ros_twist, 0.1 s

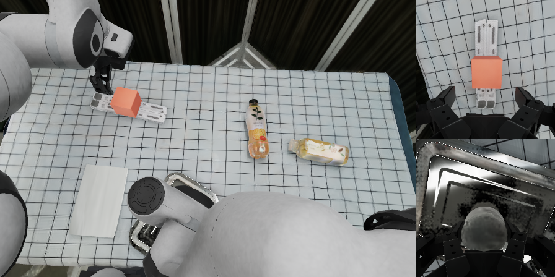R 226 97 41, -2 -3 -100, -98 19 1, 56. L 582 290 184, 0 0 -100, -99 15 0, 85. Camera 167 0 845, 36 1 -93, 8 -100 2

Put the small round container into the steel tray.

right_twist: {linear: {x: 0.004, y: 0.000, z: -0.021}, angular: {x: -0.01, y: -0.04, z: 0.02}}
right_gripper: {position: 0.017}
left_twist: {linear: {x: 0.000, y: 0.000, z: 0.000}, angular: {x: 0.00, y: 0.00, z: 0.00}}
left_gripper: {position: 0.085}
